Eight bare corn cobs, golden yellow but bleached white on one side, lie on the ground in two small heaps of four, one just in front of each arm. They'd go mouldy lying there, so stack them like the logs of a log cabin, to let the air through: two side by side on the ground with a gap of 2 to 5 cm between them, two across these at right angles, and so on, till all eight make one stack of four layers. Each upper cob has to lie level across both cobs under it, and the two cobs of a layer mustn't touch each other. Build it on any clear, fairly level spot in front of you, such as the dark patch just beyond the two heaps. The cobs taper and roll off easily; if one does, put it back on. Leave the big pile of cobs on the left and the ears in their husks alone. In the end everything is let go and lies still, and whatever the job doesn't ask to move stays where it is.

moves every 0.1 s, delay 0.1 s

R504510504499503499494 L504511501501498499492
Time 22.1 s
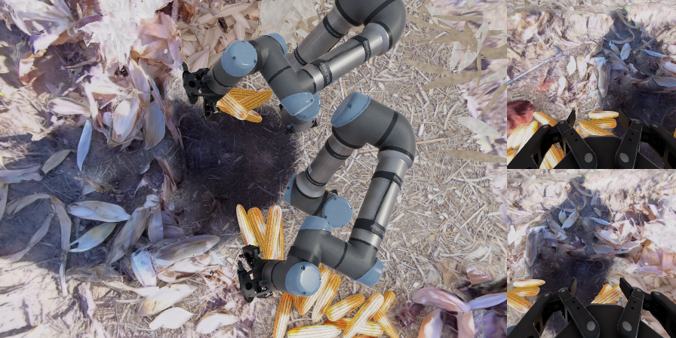C588 R459767311455588486473502596088 L496766182455588486472500596087

R508520509499506497494 L509522502502496499492
R516539517497519492494 L517543505508485496492
R522555524496532487490 L525560507513475494490
R529571531496545483500 L531576509518464491500
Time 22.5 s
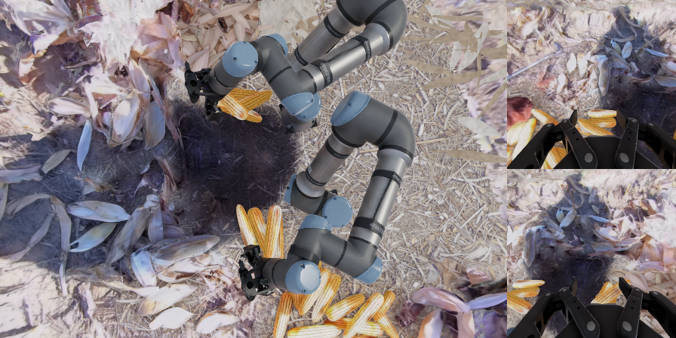C588 R461773314457590488481504598082 L498773183457589487466497594079

R533581536496554480500 L536587510520456489500
R536587539497559481500 L539594511521451488500
R537591540499563482500 L541598512520448486500
R535588538501559485500 L541600512518446486500
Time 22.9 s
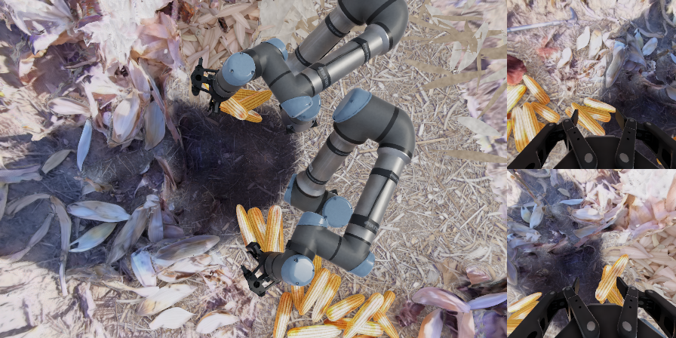C588 R469792322470595501527507596078 L507794185471595489433488573077

R531584536502555488500 L541600512516445485500
R523571529503540492500 L538595511513450486500
R516559522502526495500 L534591510510455487500
R509541515501515497500 L526577507507468490500
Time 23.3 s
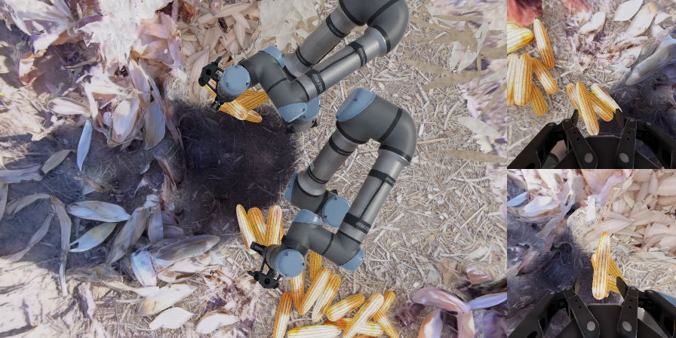C588 R476812330483598513564501577078 L516817188487599493407490536077

R505525509501508498500 L519564505504479493500
R502514505500504499500 L511544503502488496500
R501507502 L506527502501494498500
R501504501 L503515501
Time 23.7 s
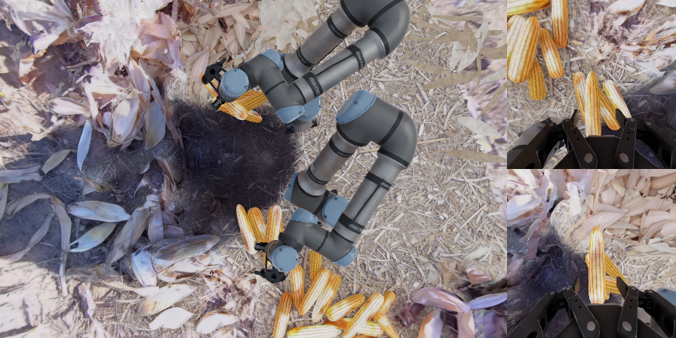C588 R477817332485598514569500572078 L521832189493600494402494519077

R500502500 L502508501
L501504501
L501502500
hold
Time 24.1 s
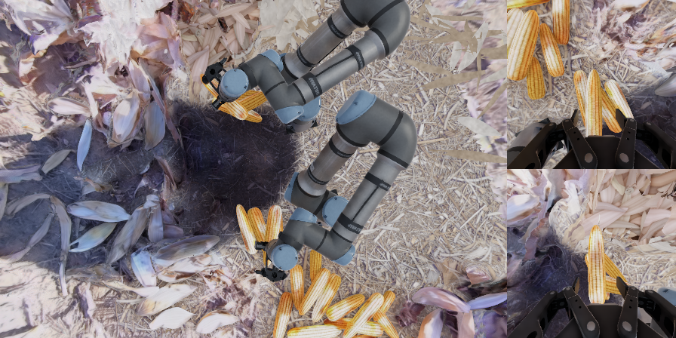C588 R477818332485598514569500572078 L521833189494600494402495518077

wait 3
L500509503503501500500
L500519505507501499500
L500531508511502498500
L500539510514502498500
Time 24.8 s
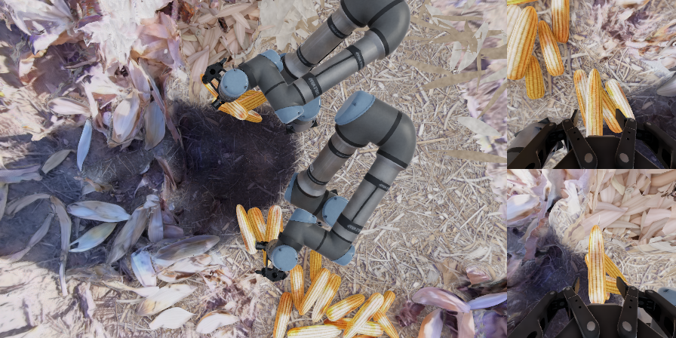C588 R477818332485598514569500572078 L521836190494600498402495518077

L500539509511501498500
L499537508508501499500
L499531506505500499500
L499526504
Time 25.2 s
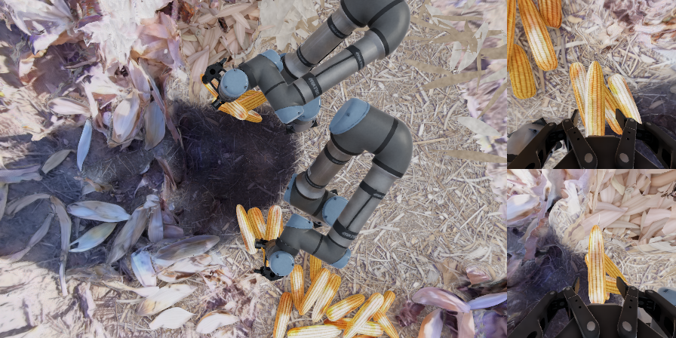C588 R477818332485598514569500572078 L521845192496600506402495519077

L499521503
L499518502
L499516502
L499515502
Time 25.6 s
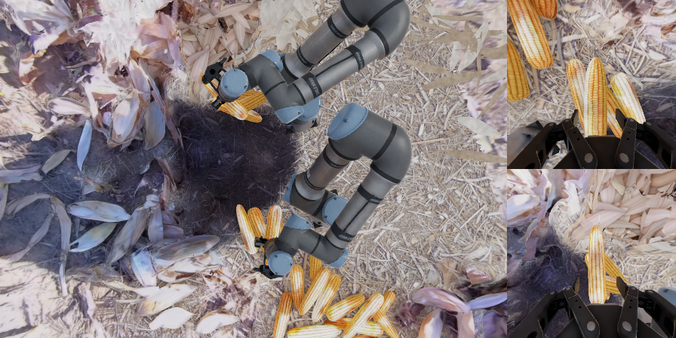C588 R477818332485598514569500572078 L521851192496600508402495519077

L499513502
L499512502
L499510501500501500460
L499509501500501501460
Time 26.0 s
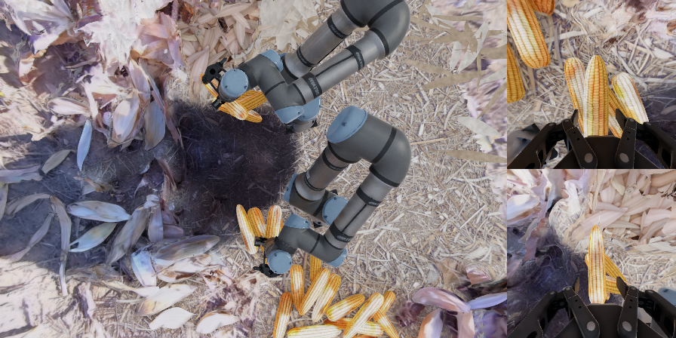C588 R477818332485598514569500572078 L521854192496600508402495519077

L499506501500500501460
L499503501
L500499500500500500460
L500496500500500500460
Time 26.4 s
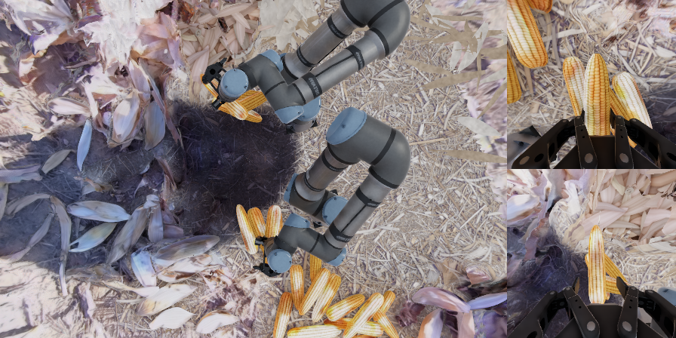C588 R477818332485598514569500572078 L521855192496600508402494519048

L500493500500500500460
L500490500500500500460
L499479500
L498470501
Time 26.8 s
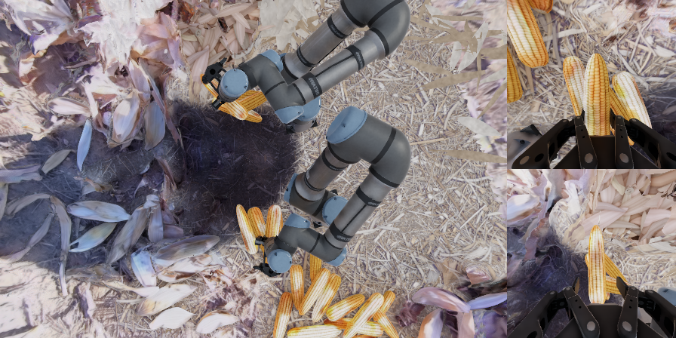C588 R477818332485598514569500572078 L521853193496600508402495519048

L483466516499503500490
L469464531499506500490
L453472549499515500490
L441481561498523499490
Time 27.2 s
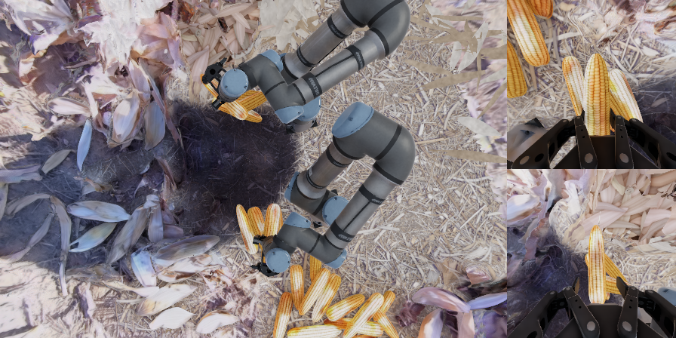C588 R477818332485598514569500572078 L517846197496600507403495522048

L434489570498530499490
L429495575498534499490
L427498578498536498490
L426500579498537498490
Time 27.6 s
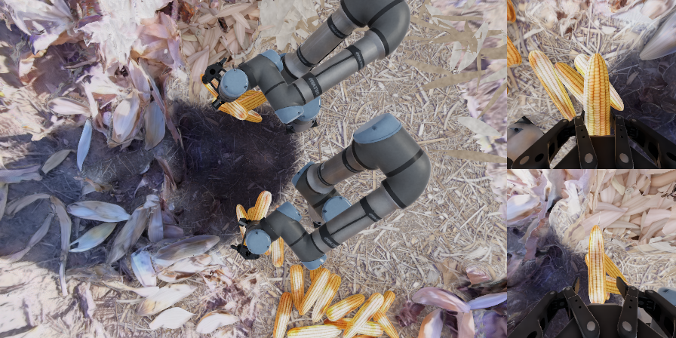C588 R477818332485598514569500572078 L501843214499600507411496546048

L426501580498538498490
L426502581499538498490
L426504581499538498490
L426506581500538498490
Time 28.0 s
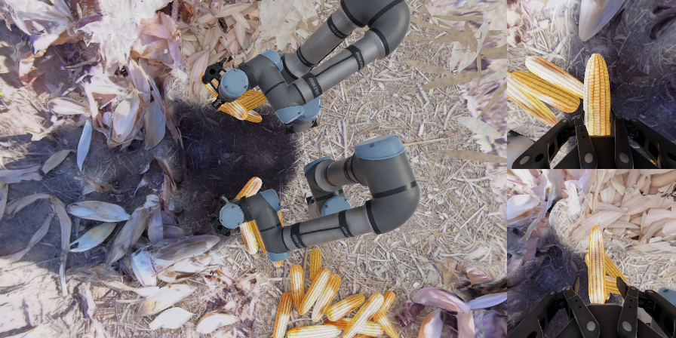C588 R477818332485598514569500572078 L483843232503600505430499571048

L432515574500534498490
L438523568500529498490
L454530551500521499490
L468534536500513500490
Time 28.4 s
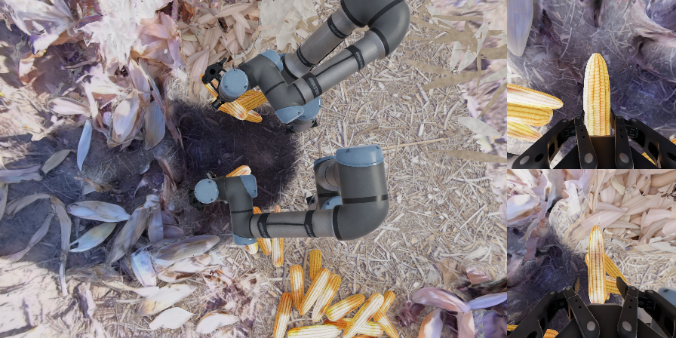C588 R477818332485598514569500572078 L468847249506600504451500587048

L481527522500507500490
L489519512500504500490
L494510507
L496505504
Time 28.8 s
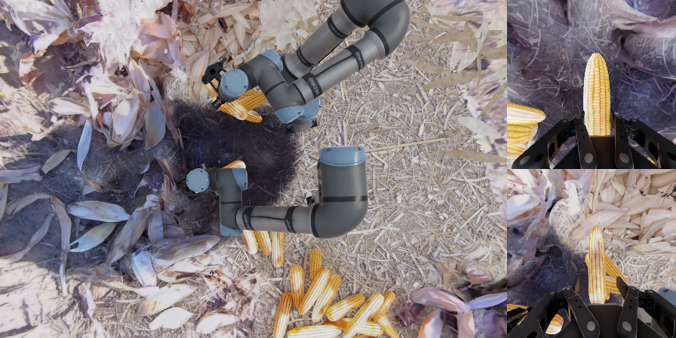C588 R477818332485598514569500572078 L464854254507600504457500590048

L498501502
L498500501
hold
hold
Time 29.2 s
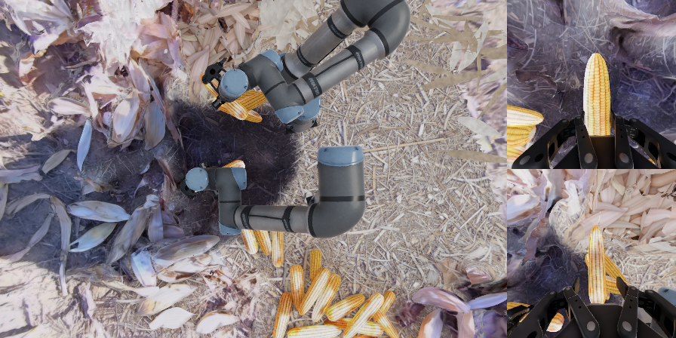C588 R477818332485598514569500572078 L463854255507600503457500590048

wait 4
R501511501 L504505502501497498490
R502521502501499500500 L508510504503494495490
R502535503501498500500 L509515505503492494490
R502545504 L509519504503492494490
R500547504 L507519503502494495490
R498545505 L505517502502496497490
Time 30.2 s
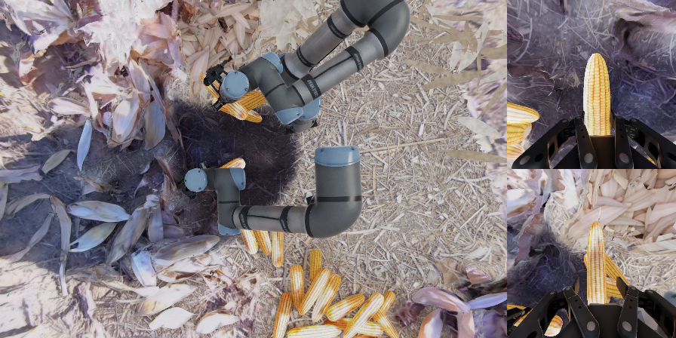C588 R478827333485598514568500573078 L464857256511599506452500588048

R497538505 L504514501
R497531505 L502510500
R497524504 L502507500
R498518503 L501505500
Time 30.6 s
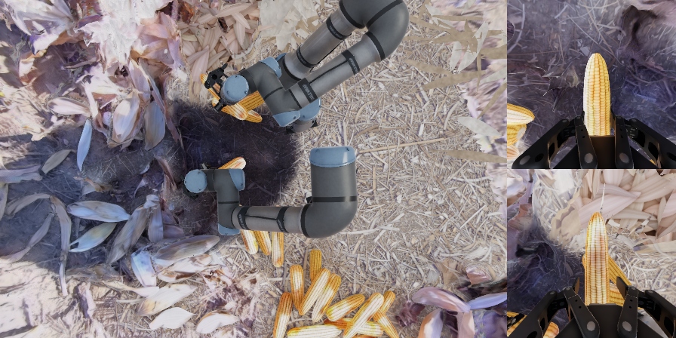C588 R477835334485598515568500573078 L465860256512599507451499587048

R498513502500499500460 L501504500500500499521
R499510502500499500460 L501503500500500499521
R499504501500499500460 L501502500500500500521
R500500500 L501501500500500500521
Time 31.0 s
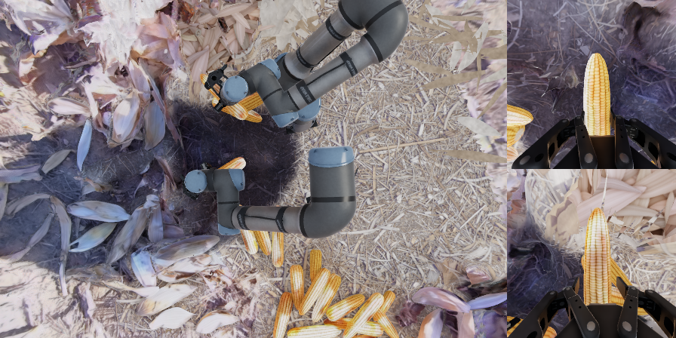C588 R477839334485598515568500574070 L465861256512599507451500587050

R501497500500500500460 L501501500500500500519
R501495499500500500460
R501492499500500500460 L500488499
R500489499500500500460 L499476499
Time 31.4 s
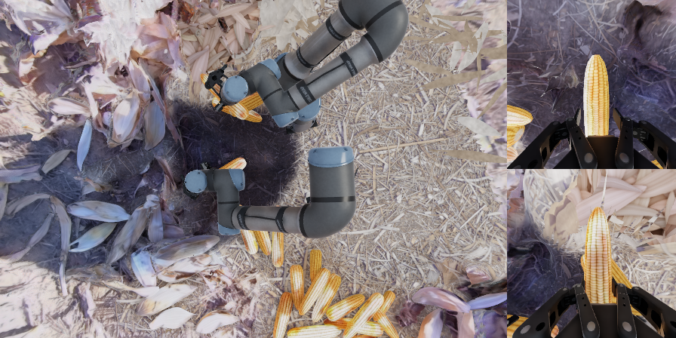C588 R477838334485598515567499574051 L465861256512599507451500587069

R499479498500500500460 L507457490
R499470498 L514440482500498501500
R493470479498508501490 L534444466499489502491
R488472461497516501490 L552451453498480502491
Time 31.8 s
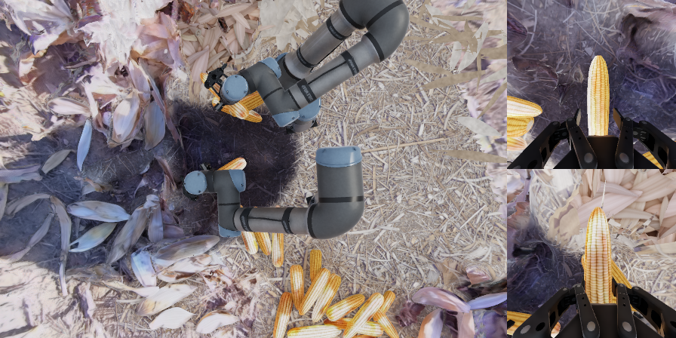C588 R477833334485598515568499574051 L467851254512599508450500586070

R484483445494532501490 L568466442498470503491
R481494434492546500490 L577478436498464503490
R480503429491557500490 L582487433498459503500
R480509427491565499490 L585492432498457504500
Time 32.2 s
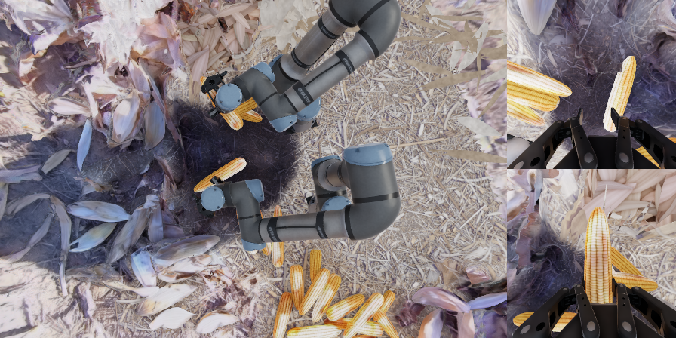C588 R473830321489598513586503551051 L484843239508599508430500571061

R479512426492568499490 L586494432499456504500
R479514426493570498490 L586495433500456504500
R479517426495571498490 L586496433500456503500
R480519427496571498490 L586497433501456503500
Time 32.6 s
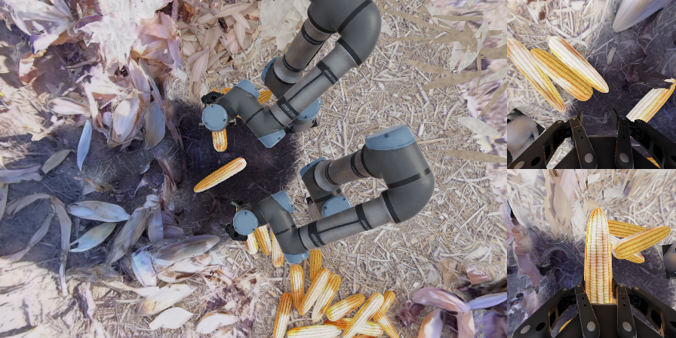C588 R468833303497599511600503496051 L504841221501600510409497541060

R481527430498572497490 L582500437501460503500
R482534434499572497490 L578503441502465502500
R485545445500567497490 L562510454501475502500
R487554455501561497490 L548517466501484501500
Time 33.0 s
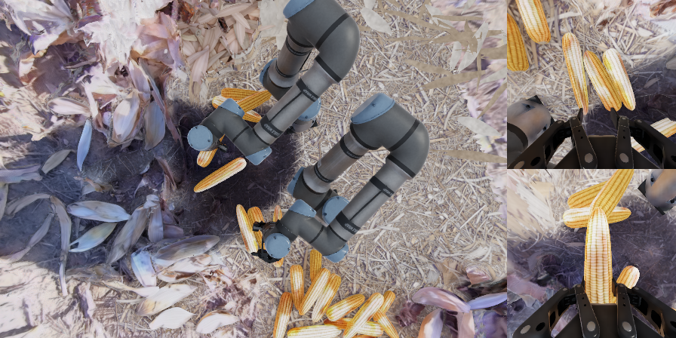C588 R463840287505600508580500440051 L524841206496599510401495510060

R491553469501545497490 L530515479501491501500
R494550480501530498490 L518511488500495500500
R497536488501517499490 L509507494
R499524495501509499490 L505503497
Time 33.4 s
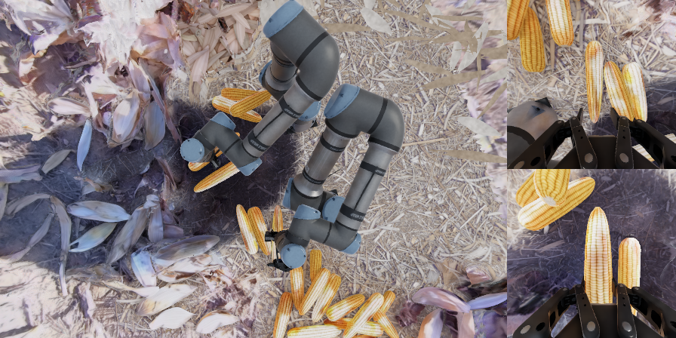C588 R461852280510599506554500416051 L531844201495599510400495502060

R500513497500504500490 L502501499
R500506498
R500503499
hold
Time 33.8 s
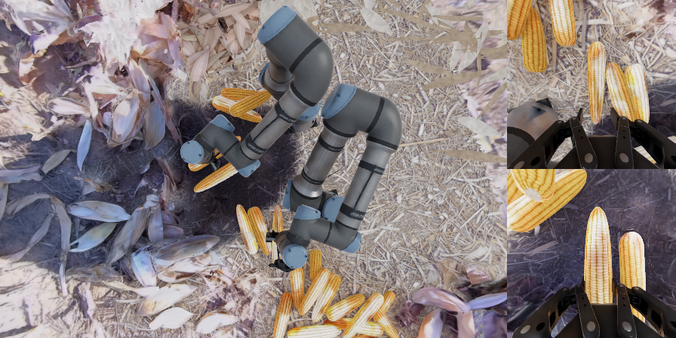C588 R461855279510599506551500414051 L531845200495599510400495501060

hold
hold
hold
hold
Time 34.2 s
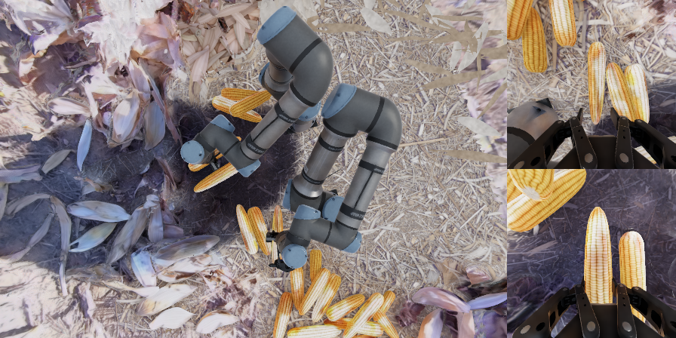C588 R461856279510599506551500414051 L531845200495599510400495501060

L499510501502501501500
L499519501503501502500
L499532501505501504500
L498540502506501504500
R500505500501500499490 L498540503505501504500
R500510499 L498538504504500503500
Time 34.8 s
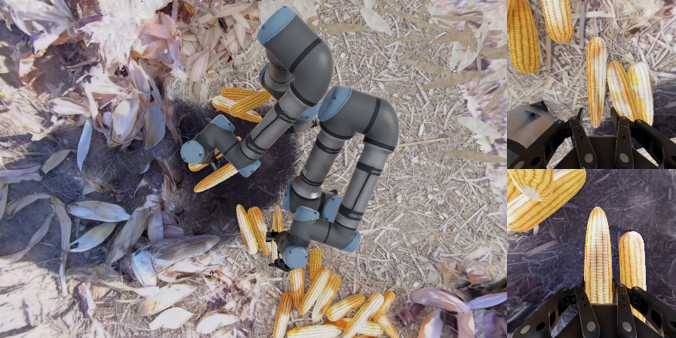C588 R461856279510599506551500414051 L531852200492599514400492502060

R500516499 L498532504503500502500
R499519498501500499490 L498527504
R500519499 L499522503
R500518499 L499519503
